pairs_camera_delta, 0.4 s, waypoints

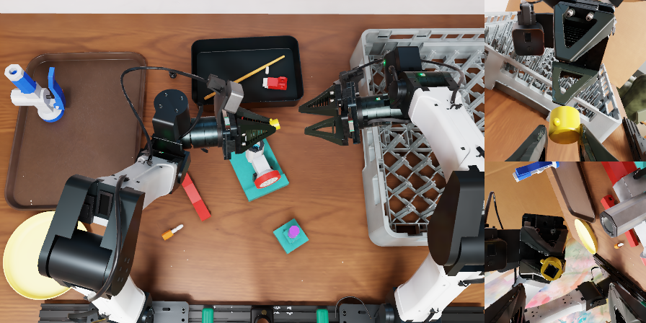R 125 -79 765, -95 10 30, 29 65 70, 53. L 47 -65 764, 99 -10 10, 14 63 -77, 19. Camera 898, 0 -34 -94

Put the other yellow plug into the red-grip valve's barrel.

R: position x=-12 y=+5 z=-13 rotation rx=-0.7 ry=-2.2 rz=-0.1 grip=+1 | L: grip=-7
